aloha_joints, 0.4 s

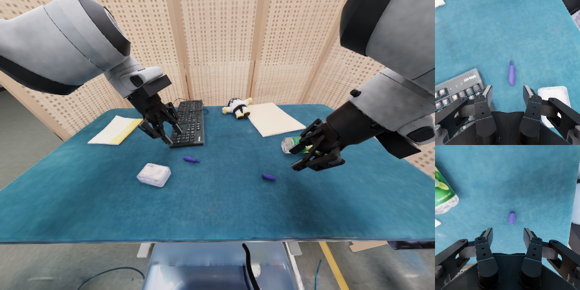R joints 10 -8 -6 -162 56 153 12, 371 -185 112, 12 40 -91, -97 23 -3, 50. L joints 3 8 -3 -140 -37 137 89, 453 183 107, -8 -41 -91, -97 25 -3, 50. Camera 124 -1 371, 73 8 -67, 8 -100 -2
[0.054, 0.142, -0.058, -2.446, -0.641, 2.391, 1.560, 0.59, 0.169, -0.138, -0.098, -2.831, 0.970, 2.662, 0.211, 0.59]

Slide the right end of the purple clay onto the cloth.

[0.053, 0.121, -0.047, -2.460, -0.614, 2.365, 1.527, 0.59, 0.145, -0.152, -0.098, -2.844, 0.947, 2.633, 0.221, 0.59]
